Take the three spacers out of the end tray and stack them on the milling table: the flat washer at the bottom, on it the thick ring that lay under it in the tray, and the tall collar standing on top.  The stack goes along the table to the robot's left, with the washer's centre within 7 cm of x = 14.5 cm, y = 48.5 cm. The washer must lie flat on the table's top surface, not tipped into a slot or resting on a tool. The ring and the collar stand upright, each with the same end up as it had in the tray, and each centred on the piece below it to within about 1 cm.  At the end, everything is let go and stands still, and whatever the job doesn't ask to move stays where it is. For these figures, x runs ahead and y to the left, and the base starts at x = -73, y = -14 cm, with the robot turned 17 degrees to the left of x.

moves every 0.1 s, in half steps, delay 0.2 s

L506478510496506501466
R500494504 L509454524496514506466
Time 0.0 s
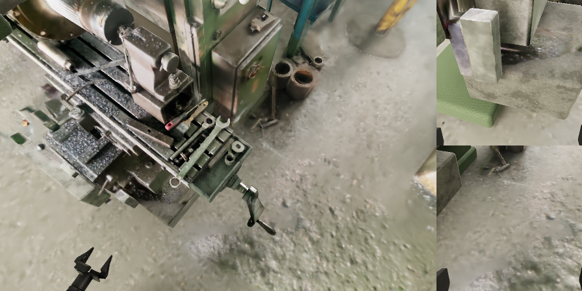C567 R494801206536537585592498462089e429789061 L375803254533537587593500464090e325790104 E500518

R500494504 L517422538495520508480
R501494502 L518398553497524510500
R501496502 L519388559497526510500
L518384562495528510500
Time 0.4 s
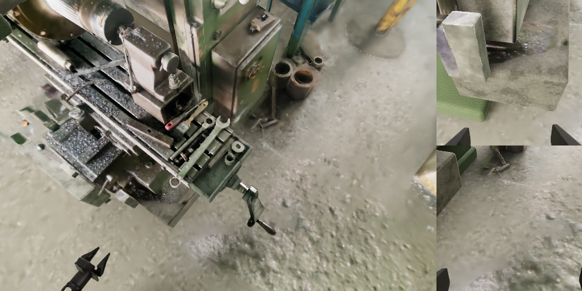C567 R494801206536537585592498462089e429789061 L379797256541544580589500455054e321792112 E500518

L520380561494528511500
L518376564494530511500e261394769
L524368566489536517500e230332809
L532356567483546522500e222272849
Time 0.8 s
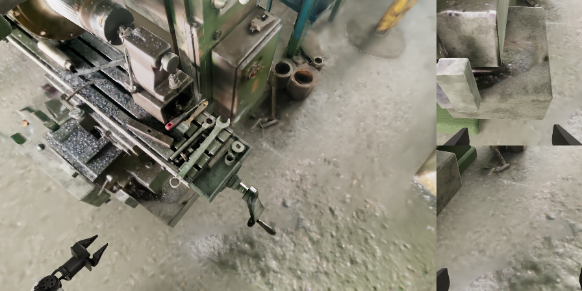C567 R494801206536537585592498462089e429789061 L383778266551547572582501442055e312795137 E500518

L523366564483540522500e246270824
L509376563487532522500e266270797
L515356571483540528500e285238820
L507376562480534527500e304242785
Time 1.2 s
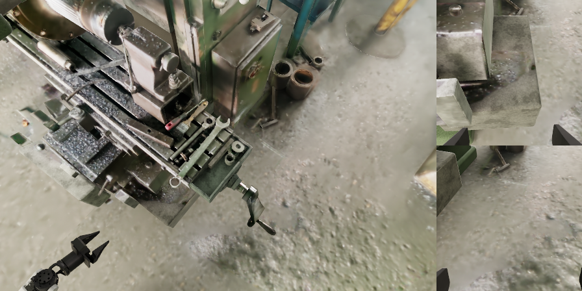C567 R494801206536537585592498462089e429789061 L387772267557548567576499435055e298790151 E500518

L512352575480540531500e324206803
L497364570482534531500e341214768
L507342579479540534500e363180781
L492360574482532531500e376196739
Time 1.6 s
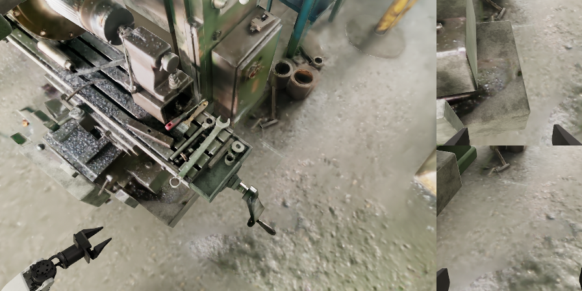C567 R494801206536537585592498462089e429789061 L394763271565550557567498426055e285778173 E500518

L480376570483524528500e388212703
L487352578480532531500e412192710
L477366578484524530500e420210679
L468378573484518525500e426228651
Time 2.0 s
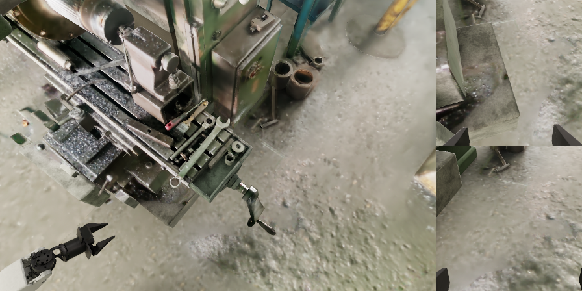C567 R494801206536537585592498462089e429789061 L400755273569555548557499418055e278764191 E500518

L480362576486528529500e445218657
L471372574487524528500e447232634
L464382572489518526500e448248615
L479364577490528530500e470236626
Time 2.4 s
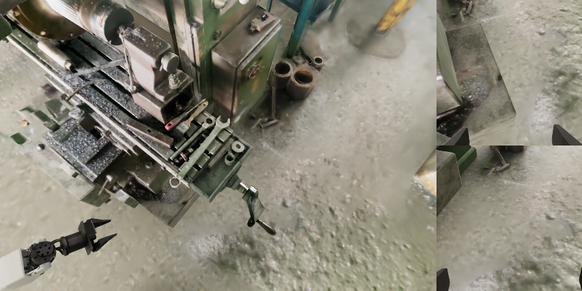C567 R494801206536537585592498462089e429789061 L404750274570559540550499414055e276752203 E500518

L471374576491524527500e469250607
L466382571492520524500e469264591
L480366576494530528500e489254603
L475374574495526526500e487268589
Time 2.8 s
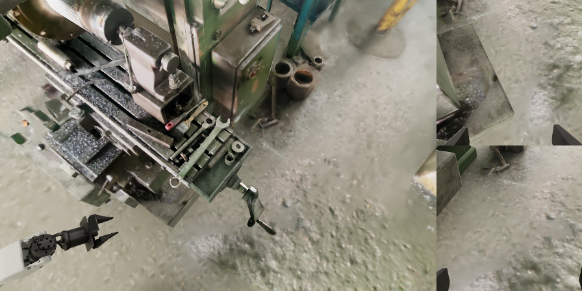C567 R494801206536537585592498462089e429789061 L407745276570562534543500410055e275742212 E500518

L470382572494522524500e487280576
L486366574496532527500e509272589
L483374571497528525500e506284577
L477380569499524524500e502294566
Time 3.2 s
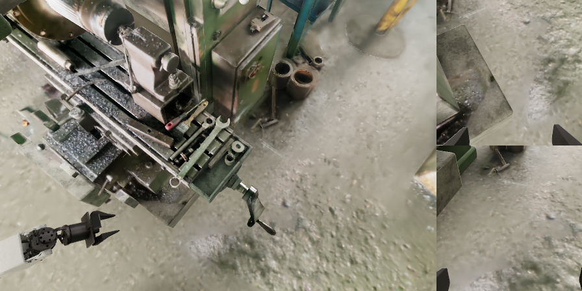C567 R494801206536537585592498462089e429789061 L409742277570565529538501407055e276733217 E500518

L495366571498534529500e529290579
L490374568499532526500e524300568
L511358571501542530500e549292582
L505368567502536527500e545302571
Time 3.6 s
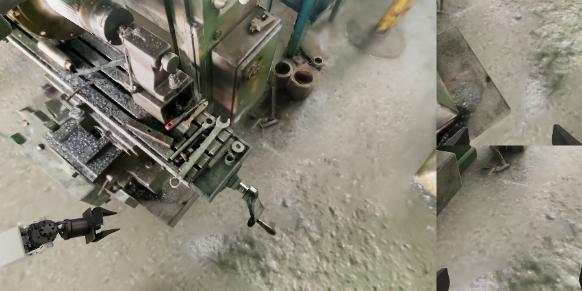C567 R494801206536537585592498462089e429789061 L412737279570568522530500405055e277723223 E500518

L501376564501532525500e538312560
L520364563503542529500e564302572
L516374558504538526500e558312561
L537362556503548531500e586300572
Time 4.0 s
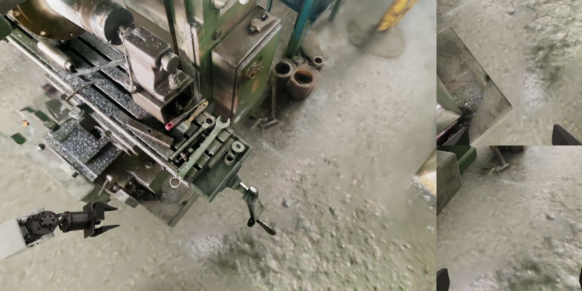C567 R494801206536537585592498462089e429789061 L413733281568571516522501403055e279715228 E500518

L529370553505542528500e575312561
L546362553506550532500e602304568
L538372548507544529500e591320557
L553364548508552531500e616316562
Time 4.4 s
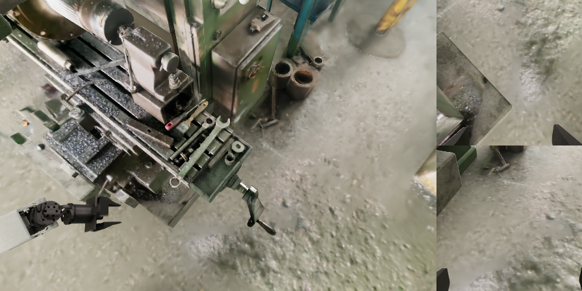C567 R494801206536537585592498462089e429789061 L416728283567574510514501401055e283707232 E500518

L545376543507546529500e603338550
L559370541508552531500e628338553
L574366540509558533500e651342553
L587362537509562533500e674350550
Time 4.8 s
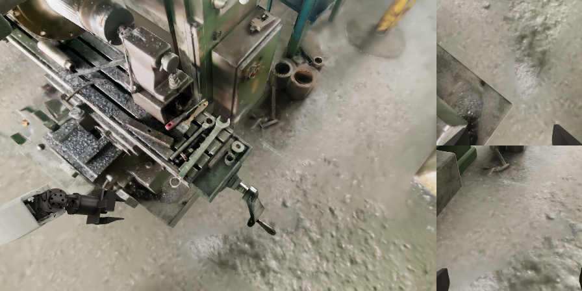C567 R494801206536537585592498462089e429789061 L421722286563577501500501400055e291696238 E500518

L571384528509548529500e646384538
L575390522509548529500e654398532
L579398521508548527500e664412524
L585406519506548526500e674424516
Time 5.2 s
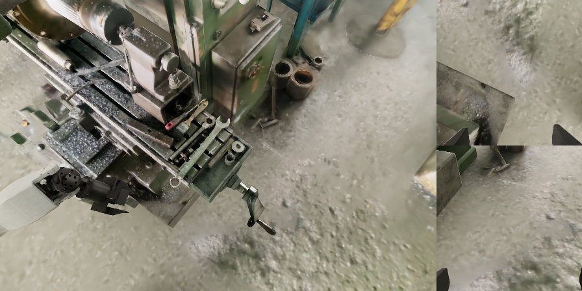C567 R494801206536537585592498462089e429789061 L431708289552584487473501404055e309680244 E500518

L564432516503534518500e632446509
L543456511503522514500e589464504
L523472508503510507500e548478501
L504486505
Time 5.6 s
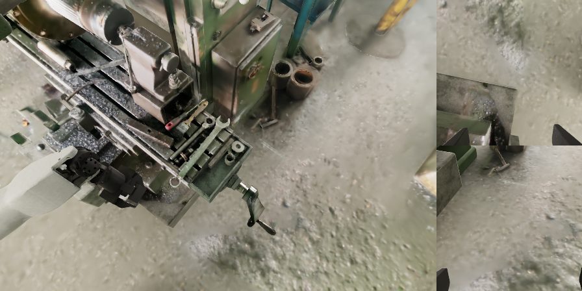C567 R494801206536537585592498462089e429789061 L441697292539589478453499412055e329671247 E500518

L488494509
L485496512
L489494511
L490494508
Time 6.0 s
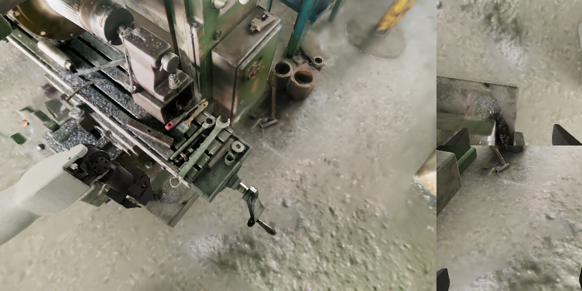C567 R494801206536537585592498462089e429789061 L445695291536591478449499414055e335669248 E500518

L492496507
L495496504
hold
hold
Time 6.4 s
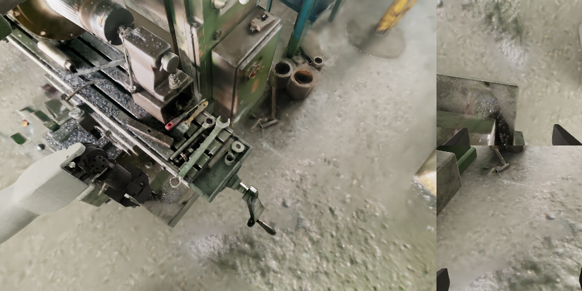C567 R494801206536537585592498462089e429789061 L444695292536591478450499414055e335669248 E500518

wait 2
B505499498
B510498496
B514497495
B518496496
B519496495
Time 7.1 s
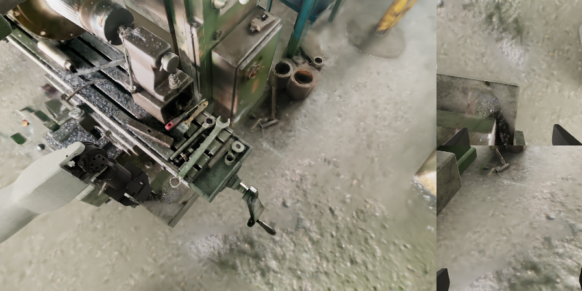C567 R495801207536537585592498462089e429789061 L444695292536591478450499413055e335669248 E500518

B520495495
B520495494
B520495494
B520495494
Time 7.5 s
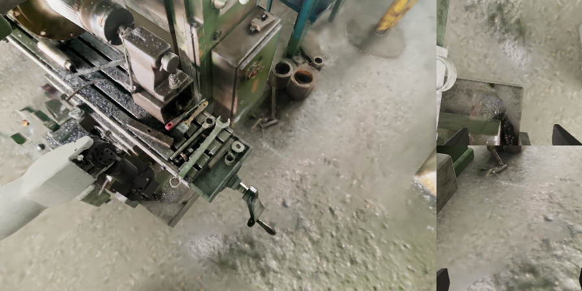C567 R498801210537537585592498461089e431789065 L448695296536591478449499414055e339669253 E500518

B519495494
B519495495
B519495495
B519495495
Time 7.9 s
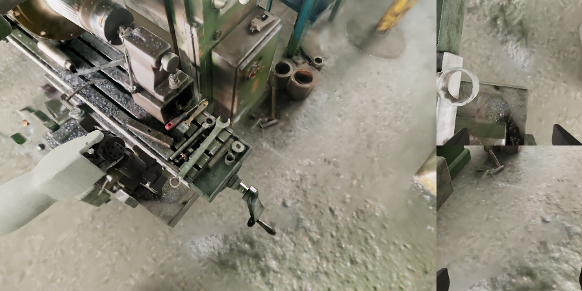C567 R502801212538537585591498460089e433789069 L453695299536591477448499415055e343669257 E500518

B520495494
B520496494
B520496494
B520496494
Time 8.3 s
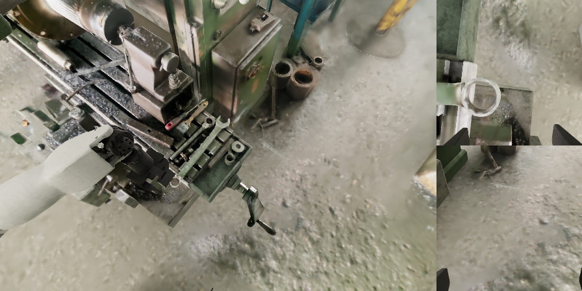C567 R505801215539537584591498459089e435789072 L457695302536591477447499415055e347669262 E500518

B520495495
B520495495
B519495494
B519495494
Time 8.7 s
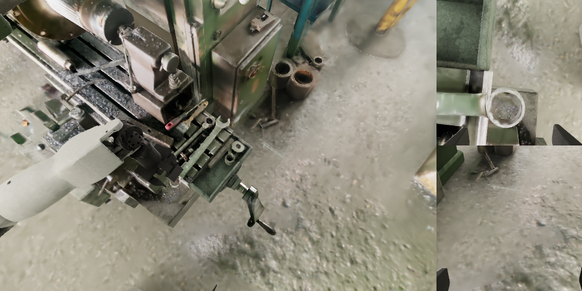C567 R510801218540537584590498457089e438789076 L463695306535591476446499416055e352669267 E500518

B519495494
B520495495
B520495495
B520495495
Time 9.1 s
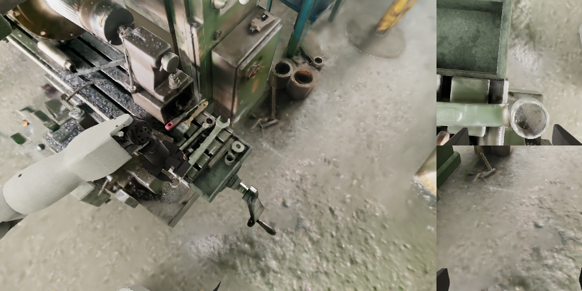C567 R513801221541537583590498456089e440789080 L468695309535591476445499417055e356669272 E500518

B520495494
B520495494
B520495494
B520495494
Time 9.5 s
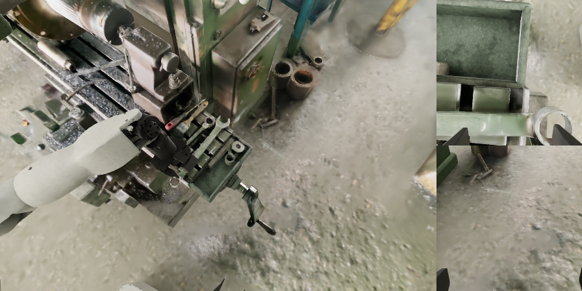C567 R517801223542537583589498455089e442789083 L472695312535591476444499417055e360669276 E500518

B519495494
B519496495
B519496495
B520496494
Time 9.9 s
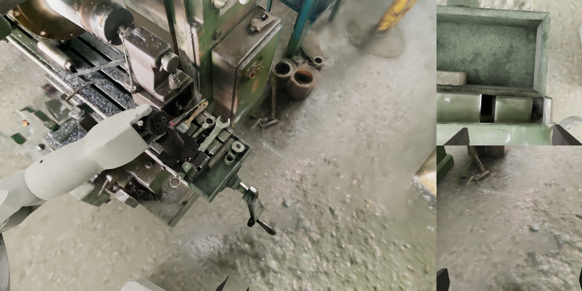C567 R521801226543537582589498454089e444789087 L478695315534591475443499418055e365669280 E500518

B520495494
B520495494
B520495494
B520495495
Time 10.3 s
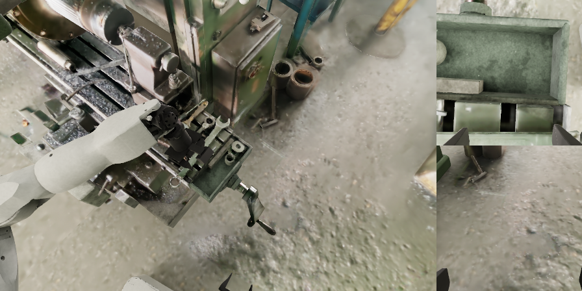C567 R525801229544537581588498453089e447789090 L483695319534591475442499419055e370669285 E500518

B520495495
B520495495
B519495494
B519495494
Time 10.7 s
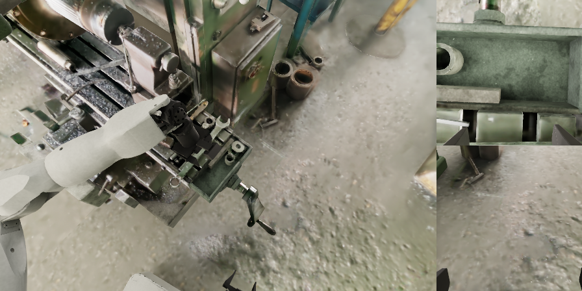C567 R529801231545537581588498452089e449789094 L488695322534591474441499419055e375669290 E500518

B519496494
B520496494
B520496495
B520495495
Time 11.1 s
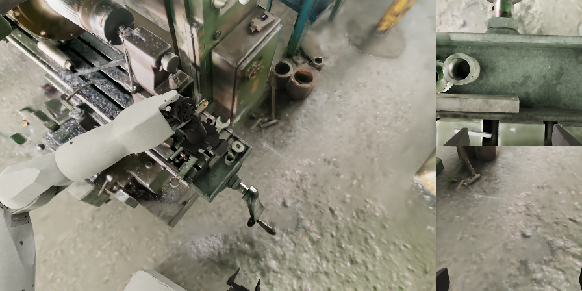C567 R533801234546537580587498451089e451789097 L493695325533591474440499420055e380669294 E500518

B520495494
B520495494
B520495494
B520495494
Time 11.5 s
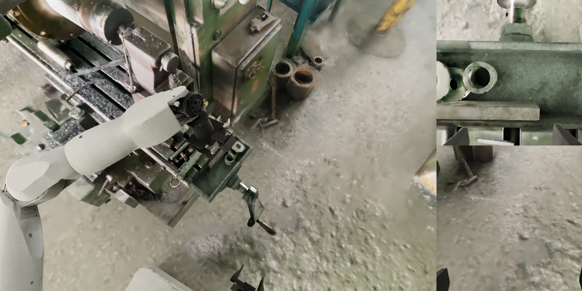C567 R537801236547537580587498450089e454789101 L498695328533591473439499421055e384669298 E500518

B520495495
B520495495
B520495495
B519495494
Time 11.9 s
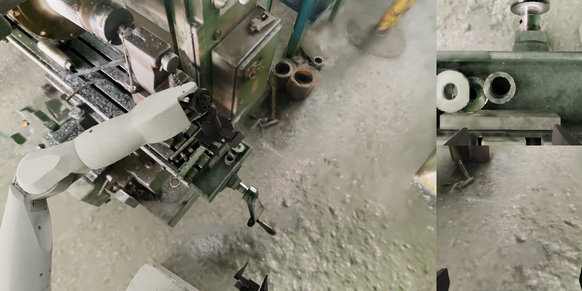C567 R542801238548537579586498449089e456789104 L504695331533591473438499422055e389669302 E500518

B519496494
B519496494
B520496494
B515496496
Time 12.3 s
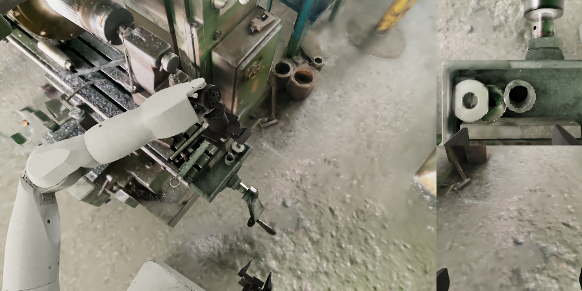C567 R546801241549537579585498448089e459789108 L509695333532591473437499422055e394669306 E500518

B510497498
B506498499
hold
hold
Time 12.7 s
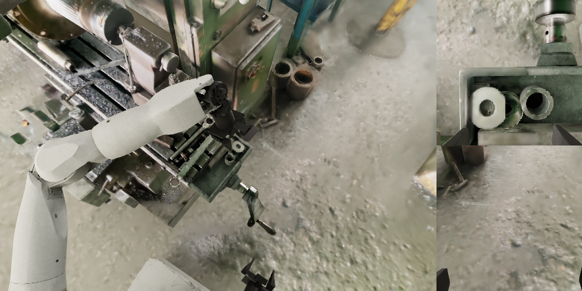C567 R549801243550537578585498447089e461789110 L513695335532591472436499423055e398669310 E500518

hold
hold
L491520477500498500475
L483538456500498500475
L481530465500500500487
